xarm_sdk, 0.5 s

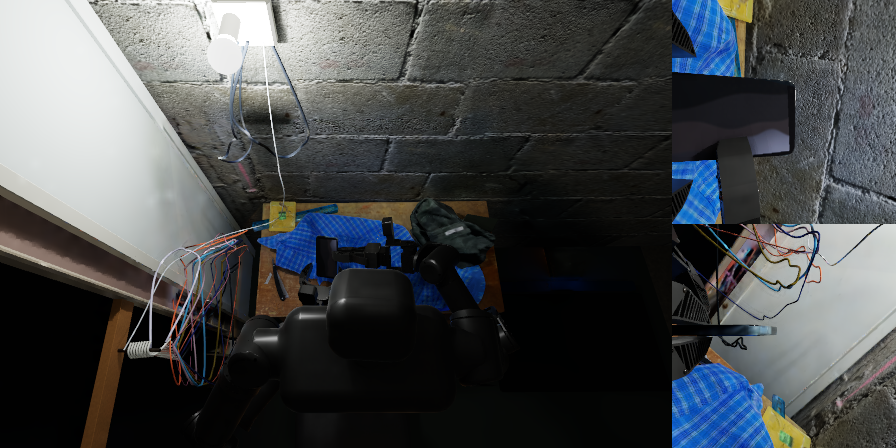R 313 59 184, 10 97 -22, 67 -23 -70, 9. L 288 90 157, 93 -22 -29, -19 -97 15, 90. Camera -36 55 1306, 37 0 -93, -1 -100 -1
right.set_servo_cartesian([312.6, 58.8, 184.4, -107.3, -42.7, 5.9])
right.set_gripper_position(78)
left.set_servo_cartesian([287.9, 90.5, 157.0, 152.5, -71.2, 15.3])
left.set_gripper_position(811)

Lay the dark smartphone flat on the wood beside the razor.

right.set_servo_cartesian([313.0, 58.5, 184.7, -107.3, -42.8, 5.8])
right.set_gripper_position(0)
left.set_servo_cartesian([292.6, 89.3, 154.8, 152.4, -70.9, 15.7])
left.set_gripper_position(500)
